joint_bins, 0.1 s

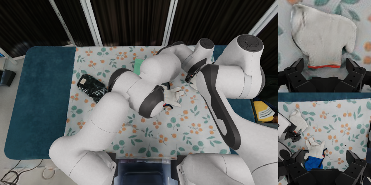R joints -1 -41 1 -153 0 113 44, 333 -253 324, 1 -1 -100, -100 -1 -1, 85. L joints -34 57 -13 -75 10 131 36, 531 -269 15, -4 -5 -100, -78 63 0, 85. Camera 1 44 1098, 35 1 -93, 4 -100 1

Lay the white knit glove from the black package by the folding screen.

128 128 128 128 128 128 128 255 129 126 127 127 127 125 129 254
